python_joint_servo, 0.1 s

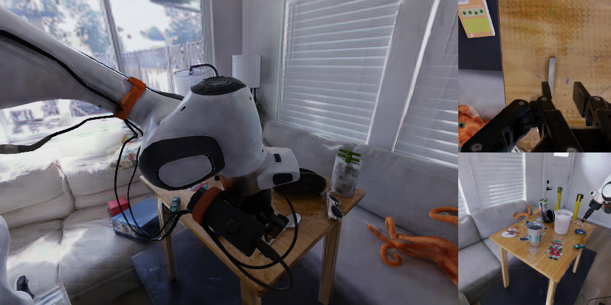R joints -7 -20 -24 -145 5 144 -32, 442 -234 49, 34 1 -94, 1 100 2, 30. Camera 126 -458 399, 65 66 -39, 71 -71 -2
arm.servo_j([-0.122, -0.348, -0.417, -2.530, 0.079, 2.515, -0.561])
arm.gripper.move(0.030)

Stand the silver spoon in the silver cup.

arm.servo_j([-0.126, -0.331, -0.423, -2.513, 0.077, 2.519, -0.581])
arm.gripper.move(0.031)
